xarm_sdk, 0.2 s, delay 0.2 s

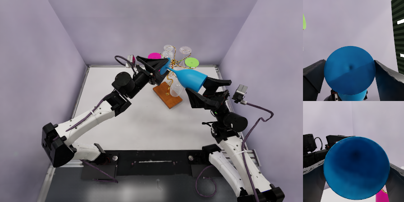R 209 -163 452, 49 58 65, 79 -61 -5, 85. L 300 -48 452, 70 -68 23, -17 15 97, 75. Camera -110 10 853, 51 0 -86, 0 -100 0
right.set_servo_cartesian([208.9, -162.6, 451.9, -4.6, -49.0, -124.4])
right.set_gripper_position(840)
left.set_servo_cartesian([299.6, -47.9, 452.4, 76.8, -0.7, 46.2])
left.set_gripper_position(740)

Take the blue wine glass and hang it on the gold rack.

right.set_servo_cartesian([185.8, -192.4, 411.3, -4.4, -50.1, -125.9])
right.set_gripper_position(850)
left.set_servo_cartesian([299.8, -47.9, 452.1, 76.8, -1.1, 46.3])
left.set_gripper_position(606)
